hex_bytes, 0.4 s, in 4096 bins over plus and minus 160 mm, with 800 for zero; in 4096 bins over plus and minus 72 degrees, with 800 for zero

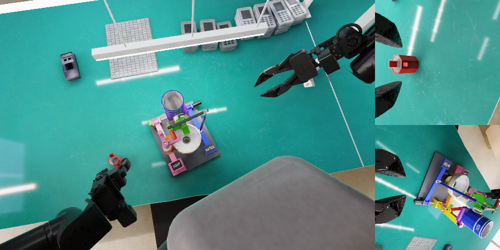R 239 640 302, -70 68 -23, -59 -37 72, 32. L -272 807 71, -23 87 44, -87 2 -49, 61. Camera 861, 0 96 27, 100 0 0

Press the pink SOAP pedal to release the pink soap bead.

800800800800800800A7F81974F7A380C82F81B54C
